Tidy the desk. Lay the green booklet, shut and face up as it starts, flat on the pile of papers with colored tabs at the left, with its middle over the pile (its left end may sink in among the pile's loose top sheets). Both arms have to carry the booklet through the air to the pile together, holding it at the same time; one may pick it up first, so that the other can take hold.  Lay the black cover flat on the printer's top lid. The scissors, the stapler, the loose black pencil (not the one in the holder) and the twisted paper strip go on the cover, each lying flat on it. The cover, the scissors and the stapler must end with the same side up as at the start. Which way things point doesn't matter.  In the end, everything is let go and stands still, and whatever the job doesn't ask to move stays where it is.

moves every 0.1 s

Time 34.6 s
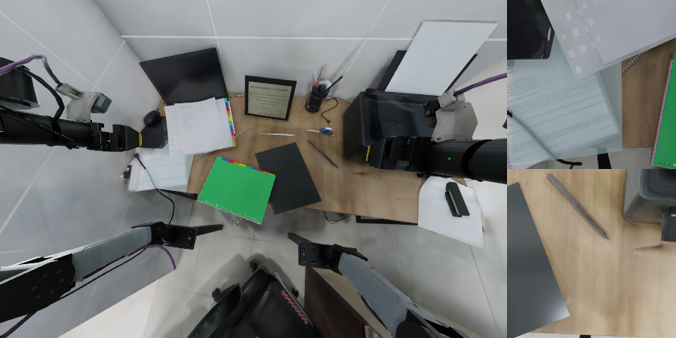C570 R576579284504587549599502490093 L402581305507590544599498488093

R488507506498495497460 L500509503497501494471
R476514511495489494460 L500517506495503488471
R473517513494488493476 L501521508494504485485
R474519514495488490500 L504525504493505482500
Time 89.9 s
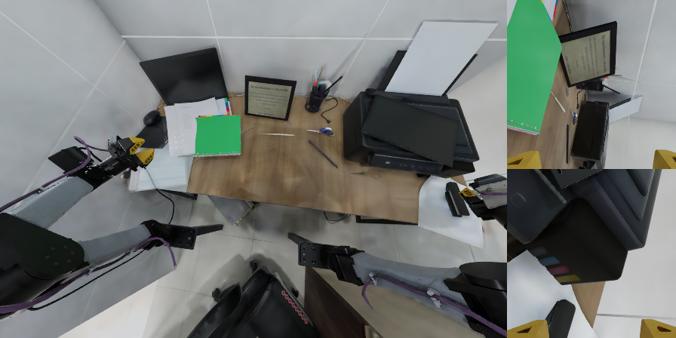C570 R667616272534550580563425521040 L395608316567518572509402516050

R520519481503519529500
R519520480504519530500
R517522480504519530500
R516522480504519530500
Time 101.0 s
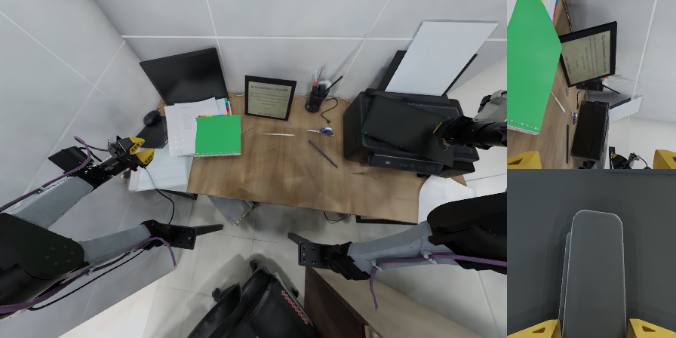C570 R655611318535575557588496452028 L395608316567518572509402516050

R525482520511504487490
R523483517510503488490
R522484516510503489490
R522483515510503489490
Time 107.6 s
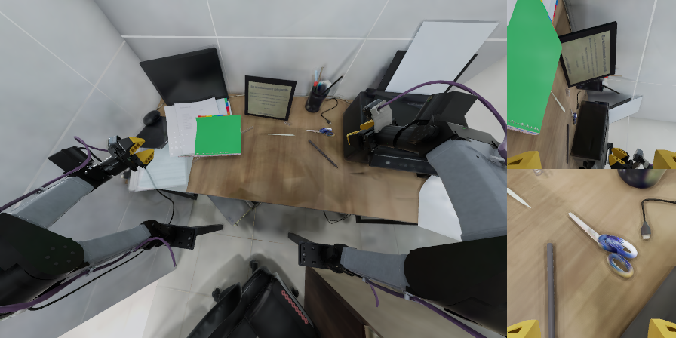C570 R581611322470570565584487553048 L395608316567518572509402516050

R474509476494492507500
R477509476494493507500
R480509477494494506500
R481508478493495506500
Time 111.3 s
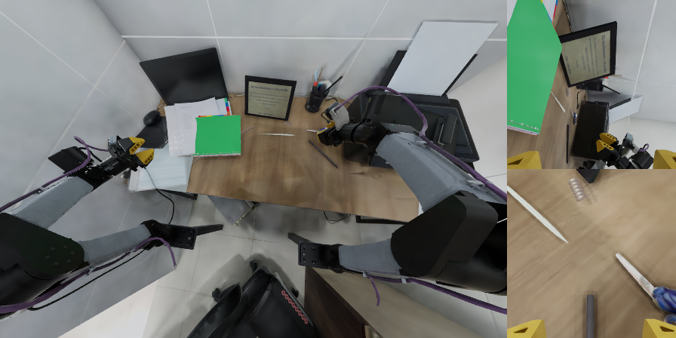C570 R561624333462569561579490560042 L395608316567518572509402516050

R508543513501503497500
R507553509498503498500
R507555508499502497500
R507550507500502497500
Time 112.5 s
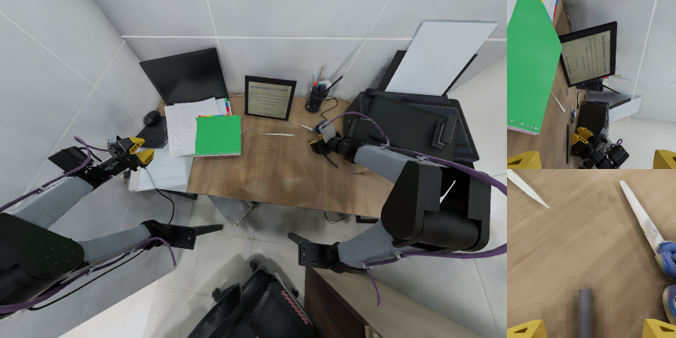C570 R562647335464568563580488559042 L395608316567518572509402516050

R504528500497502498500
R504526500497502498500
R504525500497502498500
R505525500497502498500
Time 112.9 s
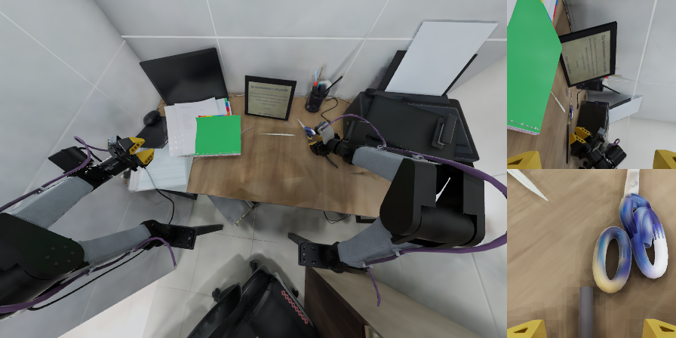C570 R562650336464568564580487559042 L395608316567518572509402516050

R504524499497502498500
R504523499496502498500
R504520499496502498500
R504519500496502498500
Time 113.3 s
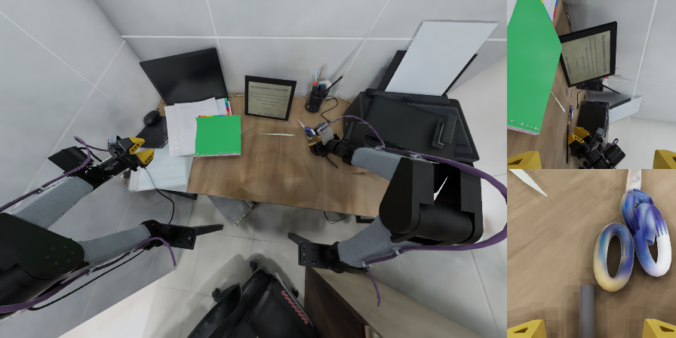C570 R562651335464568564580487559042 L395608316567518572509402516050

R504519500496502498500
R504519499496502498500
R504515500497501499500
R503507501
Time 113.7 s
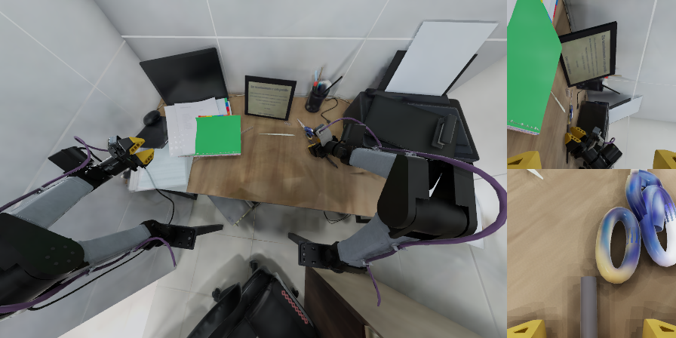C570 R563654335465570562580488558042 L395608316567518572509402516050

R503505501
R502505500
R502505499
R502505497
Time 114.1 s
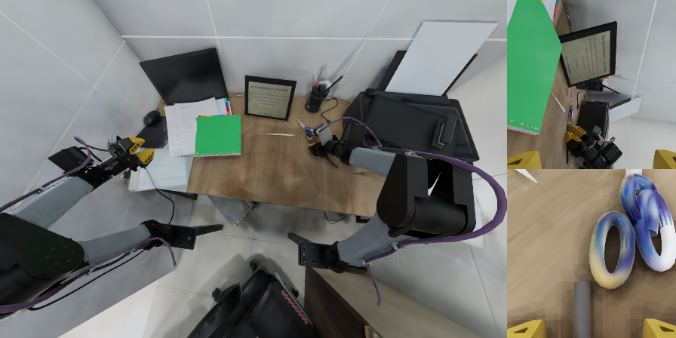C570 R563654336465569563580487558042 L395608316567518572509402516050

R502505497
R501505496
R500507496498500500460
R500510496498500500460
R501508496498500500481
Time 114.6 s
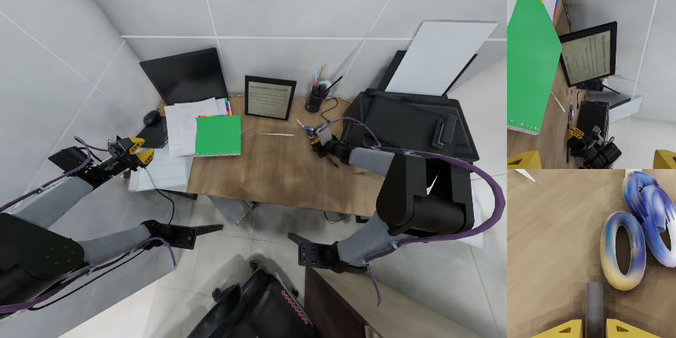C570 R563655336465569563580487558007 L395608316567518572509402516050

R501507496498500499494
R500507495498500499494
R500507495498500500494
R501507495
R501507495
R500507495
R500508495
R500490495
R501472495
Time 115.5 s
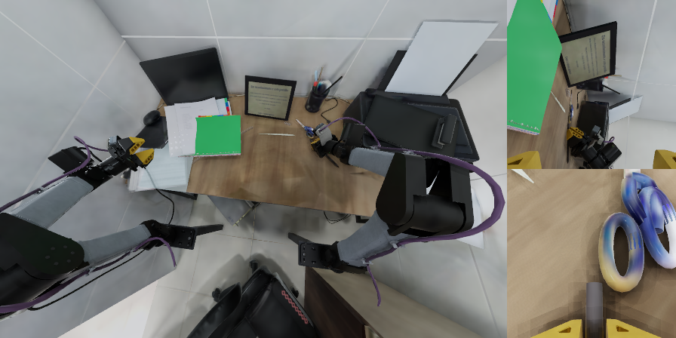C570 R563655337465569563580488558007 L395608316567518572509402516050

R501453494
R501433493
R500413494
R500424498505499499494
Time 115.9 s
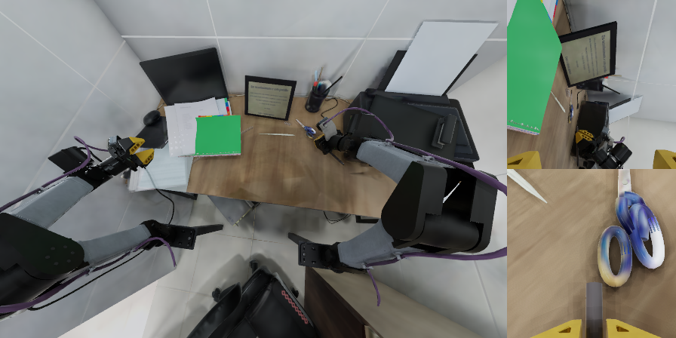C570 R563642335466572560581490558007 L395608316567518572509402516050

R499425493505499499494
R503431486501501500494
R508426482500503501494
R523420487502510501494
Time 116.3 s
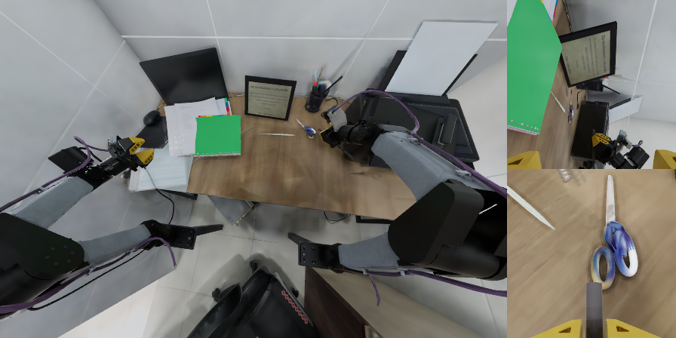C570 R564626334467573560582491557007 L395608316567518572509402516050

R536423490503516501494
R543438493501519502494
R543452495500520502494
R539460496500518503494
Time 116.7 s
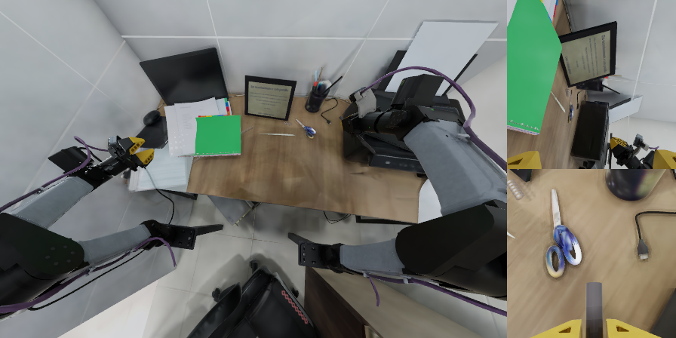C570 R578611334478573565590490542007 L395608316567518572509402516050

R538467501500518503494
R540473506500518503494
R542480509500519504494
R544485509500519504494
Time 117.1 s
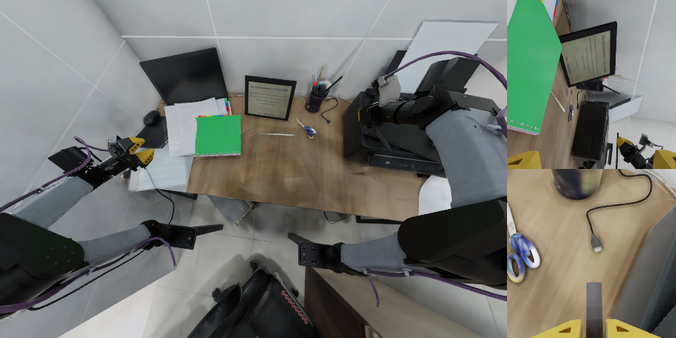C570 R590606337489573567596491525007 L395608316567518572509402516050

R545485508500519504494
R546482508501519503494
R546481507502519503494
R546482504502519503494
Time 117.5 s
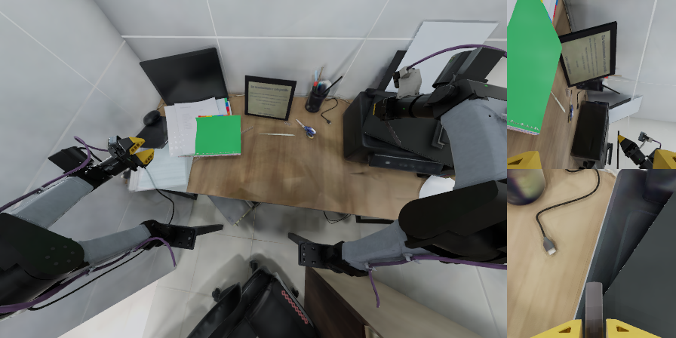C570 R603605341498574567599494510007 L395608316567518572509402516050

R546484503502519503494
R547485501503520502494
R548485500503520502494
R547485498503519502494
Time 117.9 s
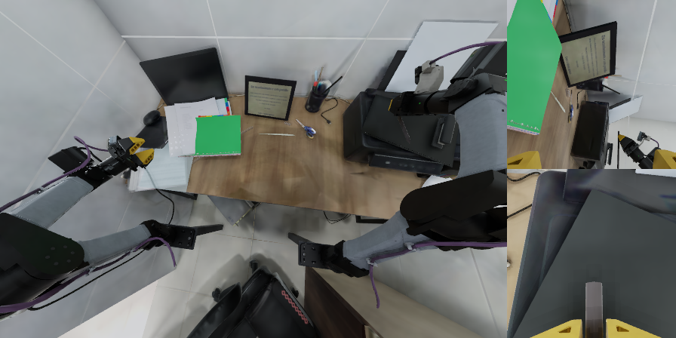C570 R619605343510574566599496489007 L395608316567518572509402516050

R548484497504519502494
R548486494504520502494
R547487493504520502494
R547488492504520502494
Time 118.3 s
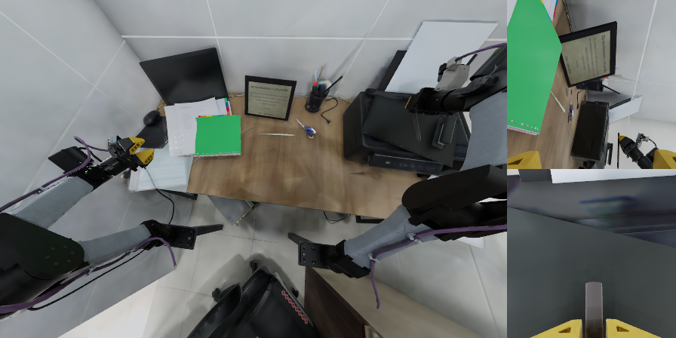C570 R631604343520574565596497473007 L395608316567518572509402516050

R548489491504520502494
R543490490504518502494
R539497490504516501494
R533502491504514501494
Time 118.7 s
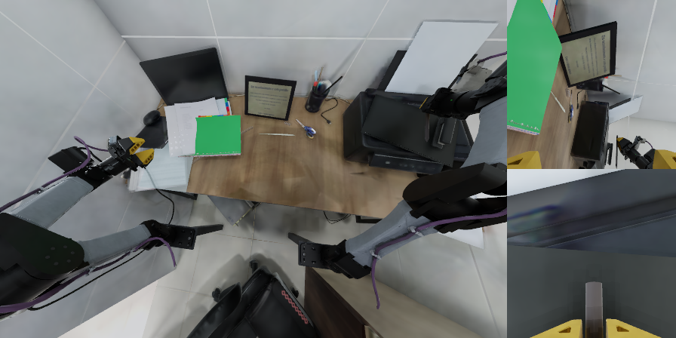C570 R645606341529574561590499457007 L395608316567518572509402516050

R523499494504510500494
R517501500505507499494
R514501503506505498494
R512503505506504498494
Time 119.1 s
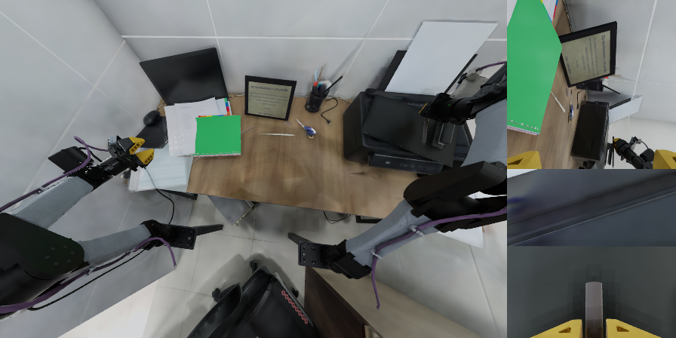C570 R649612339532575558587501451007 L395608316567518572509402516050

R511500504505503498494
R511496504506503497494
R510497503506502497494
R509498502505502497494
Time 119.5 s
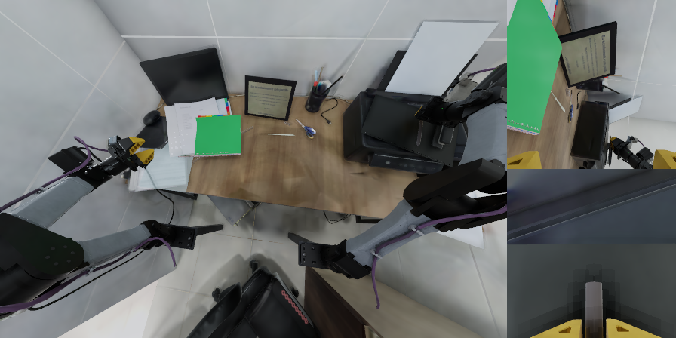C570 R649616340532575557587501450007 L395608316567518572509402516050

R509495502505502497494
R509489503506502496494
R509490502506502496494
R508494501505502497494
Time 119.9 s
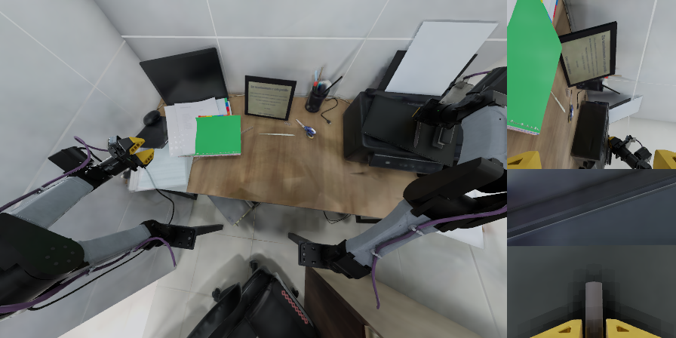C570 R650618341533574559587501450007 L395608316567518572509402516050

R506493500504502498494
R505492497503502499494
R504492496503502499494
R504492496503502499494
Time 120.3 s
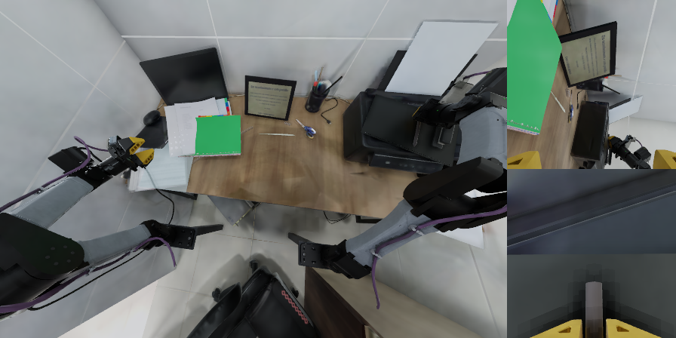C570 R651618342534573560587501450007 L395608316567518572509402516050

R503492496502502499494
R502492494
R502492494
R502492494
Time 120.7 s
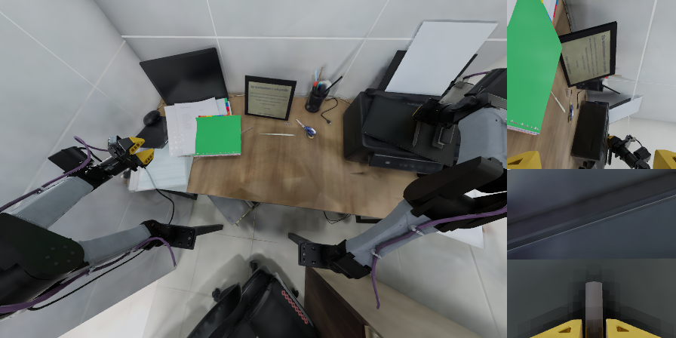C570 R651618342535572560586501450007 L395608316567518572509402516050

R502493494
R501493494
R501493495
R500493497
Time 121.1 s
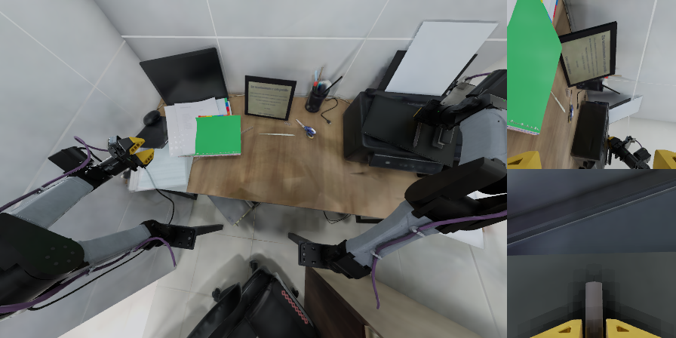C570 R652618341535572560586501448007 L395608316567518572509402516050

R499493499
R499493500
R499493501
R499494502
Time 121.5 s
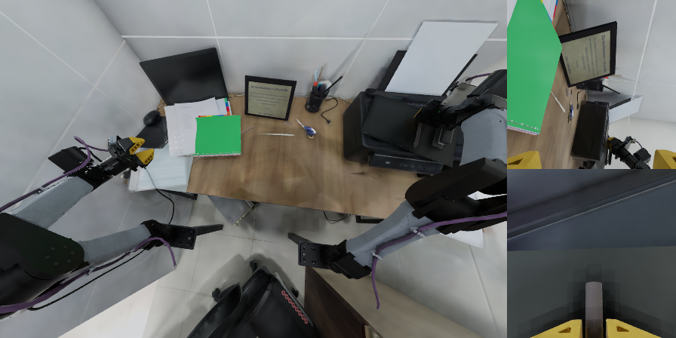C570 R652618340535573559585501448007 L395608316567518572509402516050

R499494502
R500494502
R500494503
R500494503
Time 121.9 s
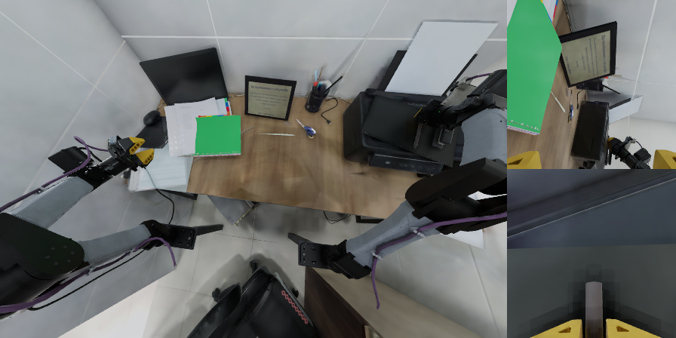C570 R652618340535573559585501448007 L395608316567518572509402516050

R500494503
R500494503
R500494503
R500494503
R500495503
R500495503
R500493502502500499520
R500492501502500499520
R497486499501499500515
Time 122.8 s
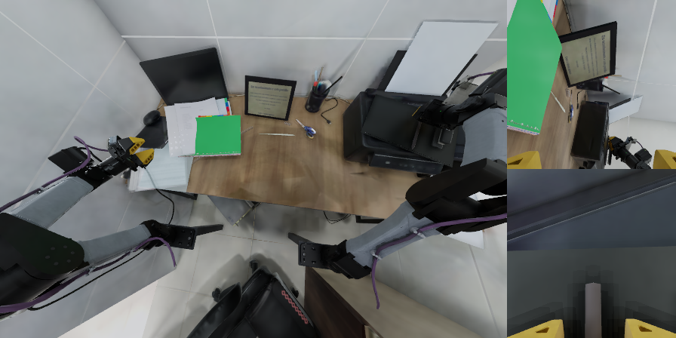C570 R652617340535572559585501448025 L395608316567518572509402516050

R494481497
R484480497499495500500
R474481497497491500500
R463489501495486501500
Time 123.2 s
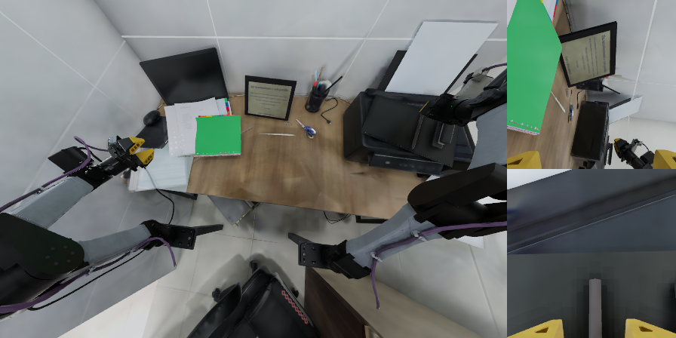C570 R650609338536571560586500448026 L395608316567518572509402516050

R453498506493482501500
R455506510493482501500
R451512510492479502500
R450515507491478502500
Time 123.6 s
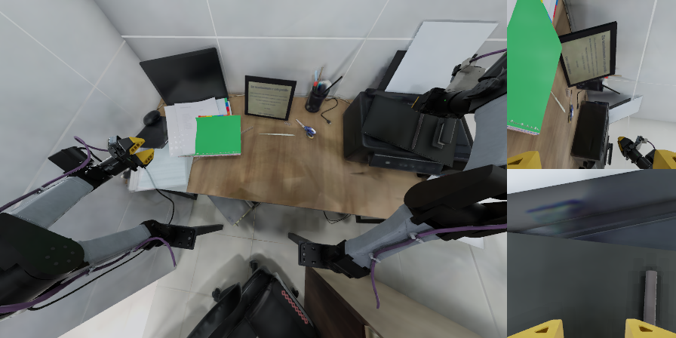C570 R638605341529573562592496462026 L395608316567518572509402516050

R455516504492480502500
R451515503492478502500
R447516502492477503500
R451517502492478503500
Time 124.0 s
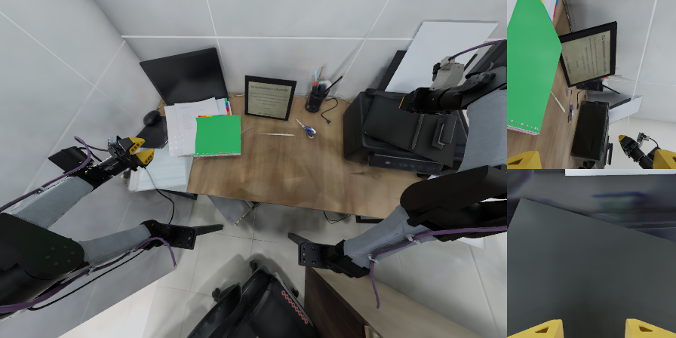C570 R628604342520575563597494476026 L395608316567518572509402516050

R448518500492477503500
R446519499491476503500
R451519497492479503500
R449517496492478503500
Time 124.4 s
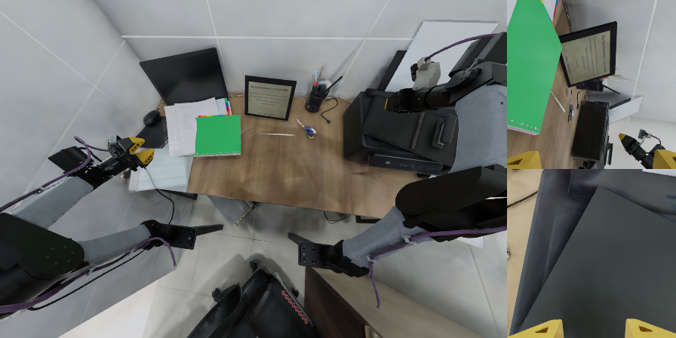C570 R614604343509578561600492496026 L395608316567518572509402516050

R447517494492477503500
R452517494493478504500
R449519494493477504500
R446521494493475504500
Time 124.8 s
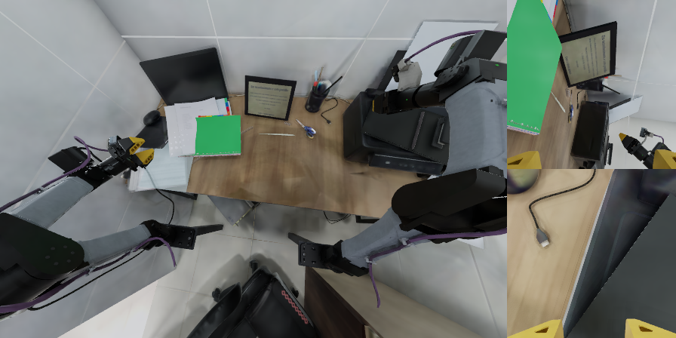C570 R602604343499580559599491514026 L395608316567518572509402516050

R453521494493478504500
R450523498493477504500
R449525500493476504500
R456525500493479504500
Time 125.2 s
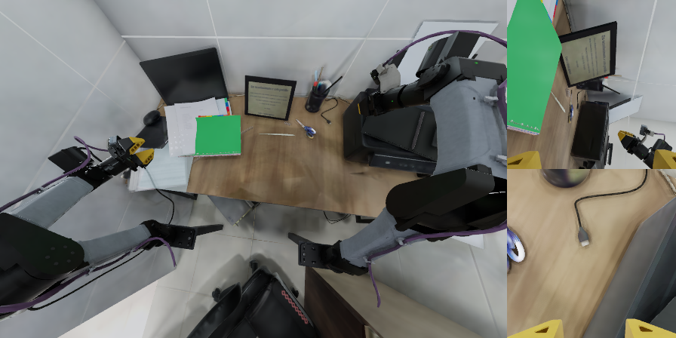C570 R592605344490582556595491530026 L395608316567518572509402516050

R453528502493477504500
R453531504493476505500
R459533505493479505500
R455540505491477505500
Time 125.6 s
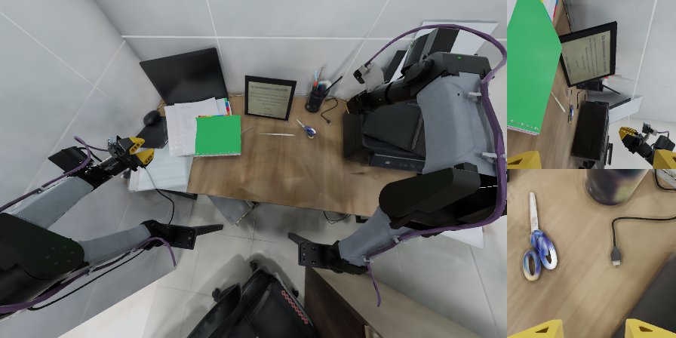C570 R580605346480582554587489549026 L395608316567518572509402516050

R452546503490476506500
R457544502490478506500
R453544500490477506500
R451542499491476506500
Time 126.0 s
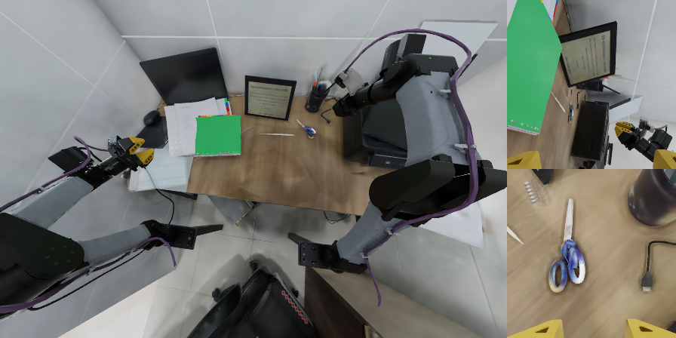C570 R569609348471583547576490564026 L395608316567518572509402516050

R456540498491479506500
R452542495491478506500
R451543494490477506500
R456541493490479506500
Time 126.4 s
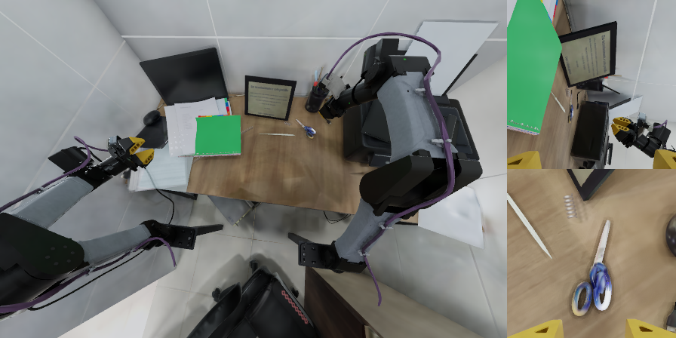C570 R559612348464584541565491575026 L395608316567518572509402516050

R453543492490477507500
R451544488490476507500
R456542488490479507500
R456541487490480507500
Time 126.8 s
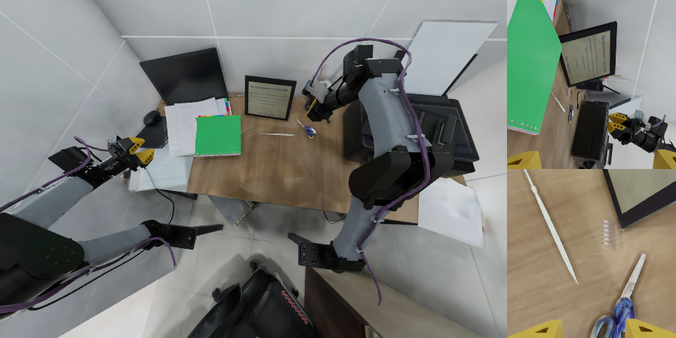C570 R546616348456584532548492587026 L395608316567518572509402516050

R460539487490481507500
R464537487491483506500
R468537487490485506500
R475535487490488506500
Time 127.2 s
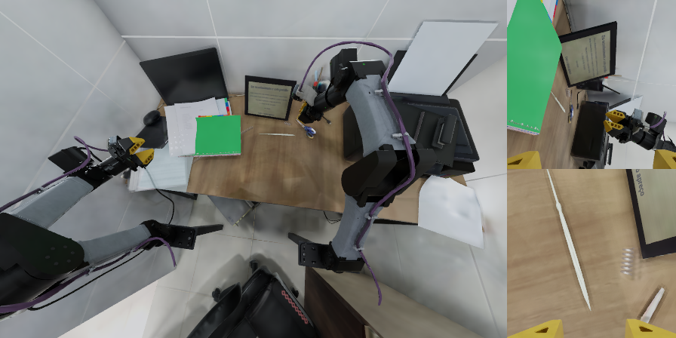C570 R538618348452583527537491593026 L395608316567518572509402516050

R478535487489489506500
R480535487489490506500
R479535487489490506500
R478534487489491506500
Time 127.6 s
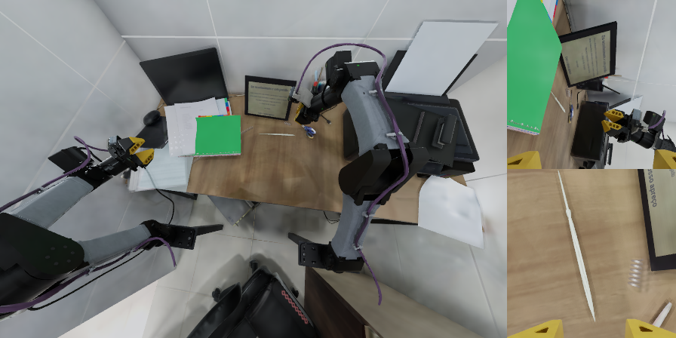C570 R536619348450583525532491594026 L395608316567518572509402516050

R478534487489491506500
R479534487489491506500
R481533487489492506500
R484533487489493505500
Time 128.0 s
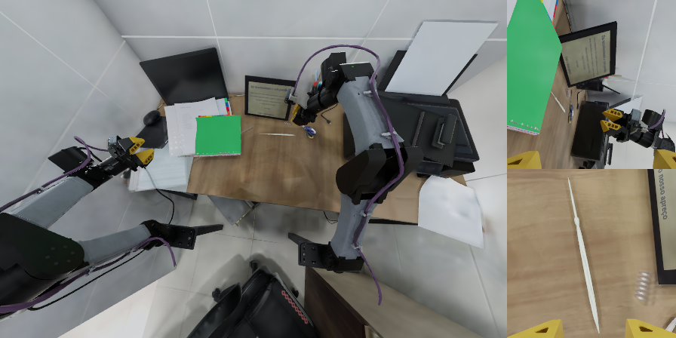C570 R533620347448583522528491596026 L395608316567518572509402516050

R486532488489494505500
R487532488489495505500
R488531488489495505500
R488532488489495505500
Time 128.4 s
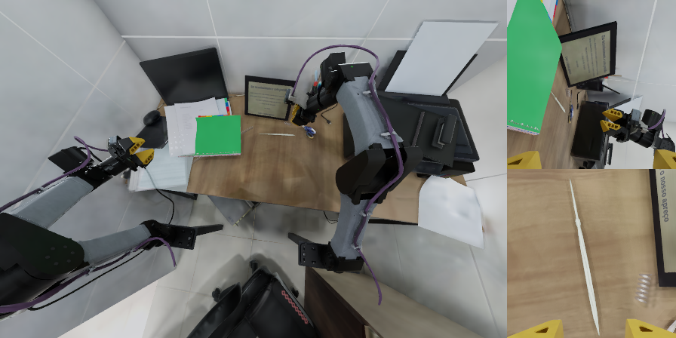C570 R532620347448583522527491596026 L395608316567518572509402516050

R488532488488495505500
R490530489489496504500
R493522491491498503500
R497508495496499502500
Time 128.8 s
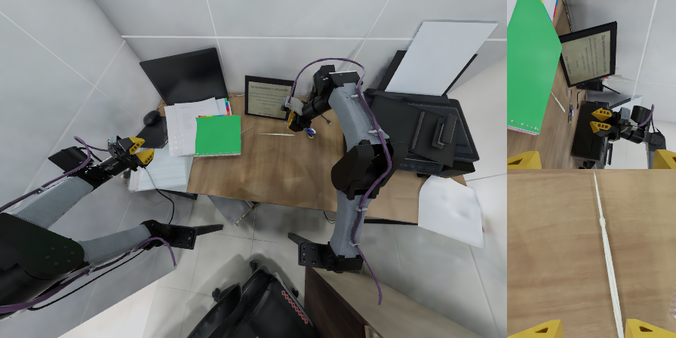C570 R529629345445582512523501597026 L395608316567518572509402516050

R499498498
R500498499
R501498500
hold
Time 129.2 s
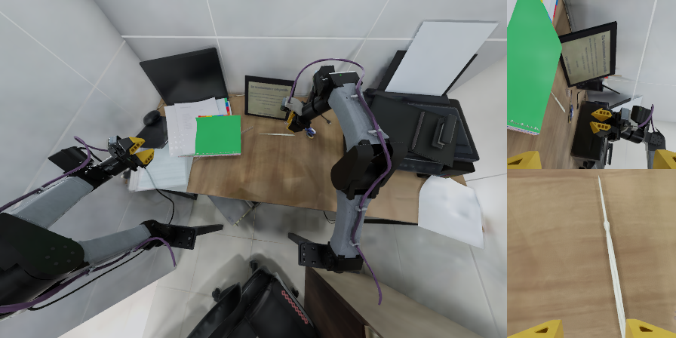C570 R529629344443582511523502597026 L395608316567518572509402516050

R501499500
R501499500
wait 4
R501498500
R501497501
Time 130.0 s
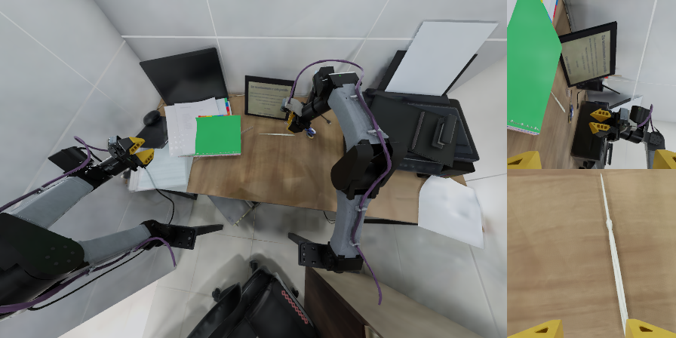C570 R529629344443582511523503597026 L395608316567518572509402516050

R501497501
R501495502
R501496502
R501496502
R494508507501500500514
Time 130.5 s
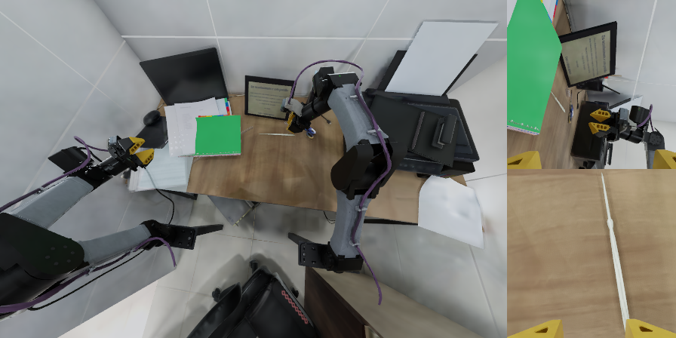C570 R529630344443582510523503597029 L395608316567518572509402516050

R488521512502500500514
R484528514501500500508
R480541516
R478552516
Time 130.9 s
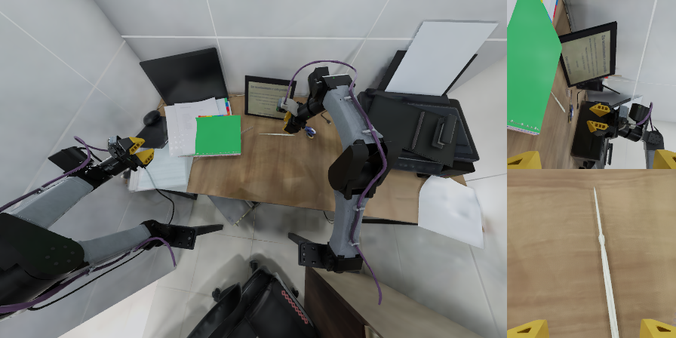C570 R525632347443581513521500598040 L395608316567518572509402516050

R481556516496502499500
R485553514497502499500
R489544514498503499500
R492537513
